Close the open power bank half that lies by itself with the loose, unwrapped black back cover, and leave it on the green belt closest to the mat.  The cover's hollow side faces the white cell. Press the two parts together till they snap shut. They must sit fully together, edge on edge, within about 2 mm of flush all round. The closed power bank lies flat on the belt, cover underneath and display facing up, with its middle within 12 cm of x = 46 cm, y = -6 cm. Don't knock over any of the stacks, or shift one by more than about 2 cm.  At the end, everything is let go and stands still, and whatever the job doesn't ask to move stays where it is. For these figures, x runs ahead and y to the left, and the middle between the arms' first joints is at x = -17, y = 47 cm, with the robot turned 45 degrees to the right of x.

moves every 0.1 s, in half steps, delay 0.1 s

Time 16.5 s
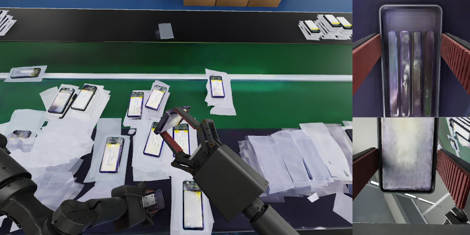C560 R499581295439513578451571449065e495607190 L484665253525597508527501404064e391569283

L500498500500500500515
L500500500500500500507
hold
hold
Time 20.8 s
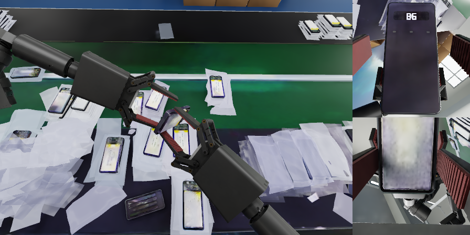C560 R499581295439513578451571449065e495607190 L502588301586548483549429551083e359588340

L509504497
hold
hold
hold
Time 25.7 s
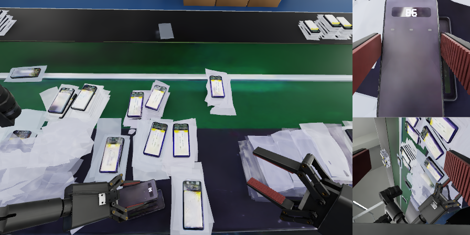C560 R543585270437547562509583445080e534565178 L474650259559579518528501404065e382578312

hold
L510502487
L520506475
L526510466
L530512459
L519522473
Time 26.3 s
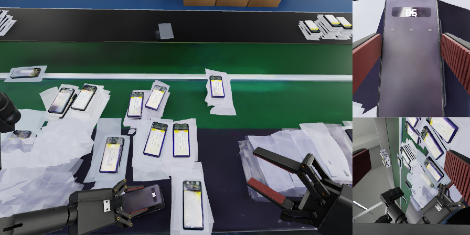C560 R543585270437547562509583445080e534565178 L479653253559579518529500404065e384579307

L506532489
L500528497
L499518501
L500508500e503490503
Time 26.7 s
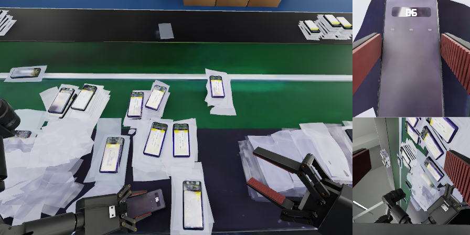C560 R543585270437547562509583445080e534565178 L480658252559579518528501404065e384580304

Le504488504
hold
hold
hold
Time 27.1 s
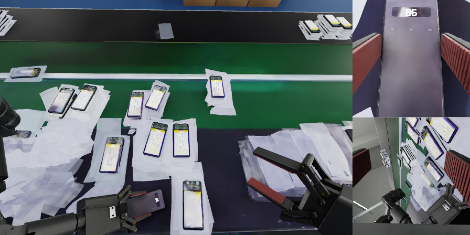C560 R543585270437547562509583445080e534565178 L480658252559579518528500404065e385579304

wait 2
L499506501
L499512501
L500512500
L499510499
L500508500
L500508500e504490501
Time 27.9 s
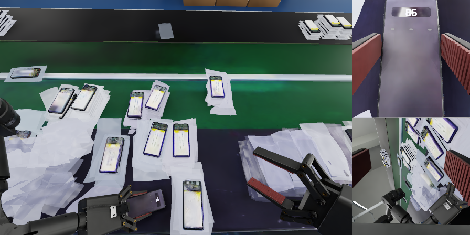C560 R543585270437547562509583445080e534565178 L480660252559579518528500404065e385579304

L500508500e504488501
L500508500
L500508500
L500508500
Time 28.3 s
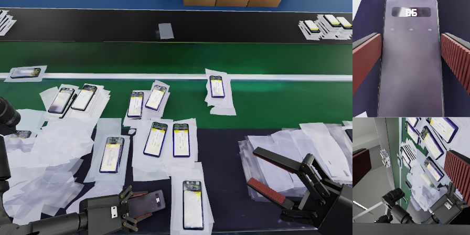C560 R543585270437547562509583445080e534565178 L481661251560578518528500404065e385579304

L499510499
L497512500
L500510500e504490501
L500512500e504490501
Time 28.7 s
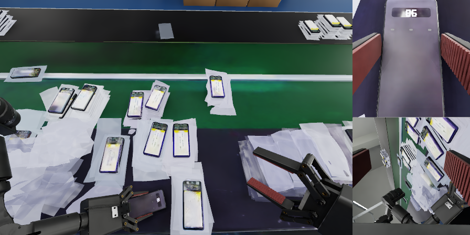C560 R543585270437547562509583445080e534565178 L481661252560578518528501404065e385578303

L500500500
L500500500500500500490
L501492499
L500496500
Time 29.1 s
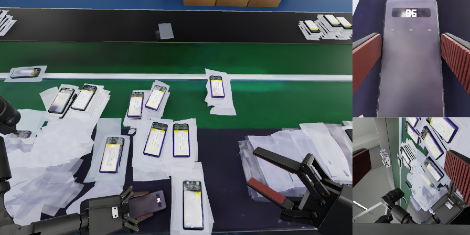C560 R543585270437547562509583445080e534565178 L481661251560578518528500404065e385577303

hold
L499482501
L499464501
L488450520499500501490
